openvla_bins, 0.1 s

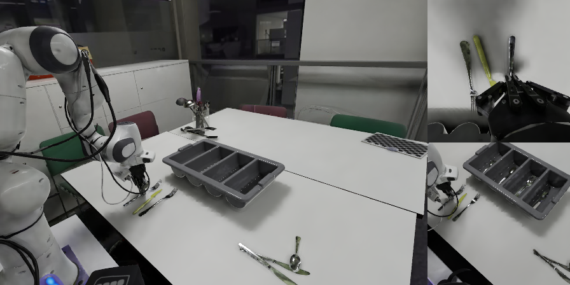R -329 230 1035, 6 90 43, -75 -24 61, 6. Camera 639, -6 -91 -42

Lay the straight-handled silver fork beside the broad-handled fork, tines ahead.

128 128 128 128 128 128 11
